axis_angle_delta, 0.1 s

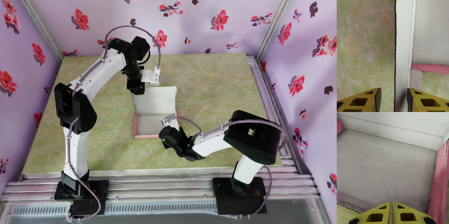R 242 -34 36, 73 29 -61, 36 -93 -1, 0. L 380 78 173, 14 -12 -98, -99 -1 -14, 27. Camera -181 -34 848, 54 0 -84, -2 -100 -1

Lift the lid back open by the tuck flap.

right position: -0.2 -0.3 0.1; rotation: -0.79 0.61 0.07 1.4
left position: -0.4 0.0 -0.2; rotation: -0.73 0.68 -0.02 1.1; gripper: 2.9
